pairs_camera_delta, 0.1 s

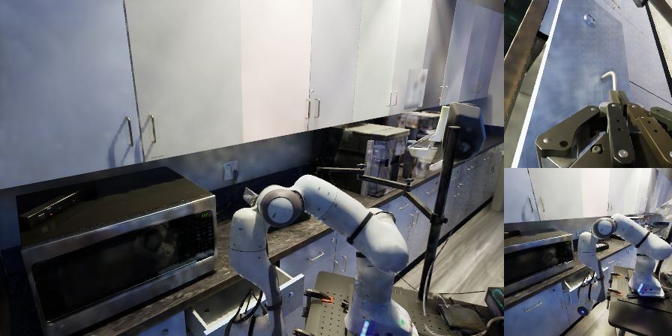R 56 594 1156, 31 7 95, 42 89 -20, 6. Camera 999, 0 -95 -32

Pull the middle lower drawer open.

position x=+7 y=+7 z=-10 rotation rx=-2.0 ry=+0.9 rz=+0.5 grip=-6
